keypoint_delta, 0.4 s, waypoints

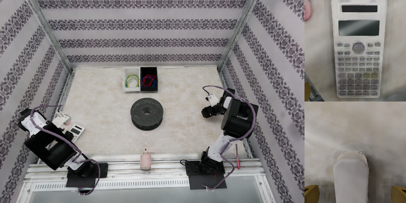R 376 895 538, -16 92 37, 93 1 38, 67. L -470 829 350, 10 98 20, 91 -1 -42, 92. Camera 916, 1 82 57, 100 -1 0

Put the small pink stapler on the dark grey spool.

R500500500546501519454499481 L500500500504500498496500502
